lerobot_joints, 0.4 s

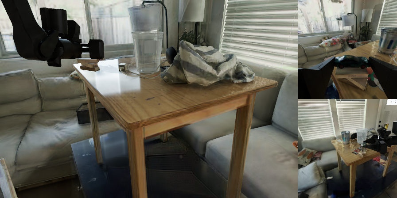R joints 25 117 39 70 -16 -2, 417 244 80, 75 65 -15, 66 -75 -1, 66. Camera 108 -440 182, 62 68 -39, 74 -68 -1
{"j1.pos": 24.6, "j2.pos": 117.4, "j3.pos": 39.2, "j4.pos": 69.5, "j5.pos": -16.3, "j6.pos": -1.9, "grip.pos": 77}

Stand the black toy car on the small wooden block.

{"j1.pos": 24.0, "j2.pos": 125.0, "j3.pos": 38.9, "j4.pos": 83.7, "j5.pos": -17.9, "j6.pos": -0.6, "grip.pos": 30}
